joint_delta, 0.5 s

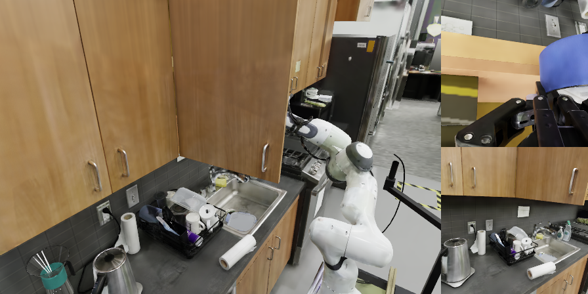R joints 94 -70 -61 -94 -61 116 -1, 677 -145 607, 71 30 -64, -35 94 6, 8. Camera -61 814 1038, 54 -73 -42, -81 -59 0

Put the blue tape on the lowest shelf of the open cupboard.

R556556515603536423441492
